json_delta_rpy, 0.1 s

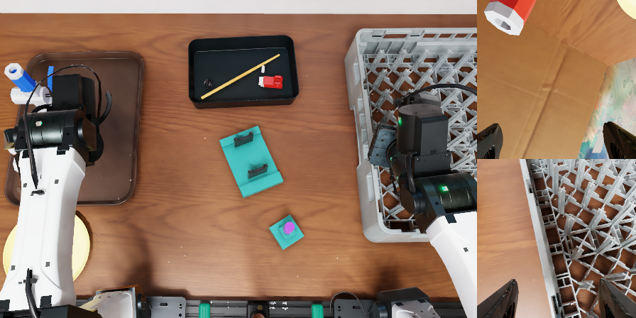R 324 -247 210, 68 -16 -72, -22 -98 1, 52. L 238 416 261, 0 82 -57, -89 -27 -38, 66. Camera 29 38 898, 34 1 -94, 1 -100 0

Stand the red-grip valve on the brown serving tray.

{"left": {"position": {"x": -0.8, "y": -0.3, "z": -0.3}, "grip": 0.73}}
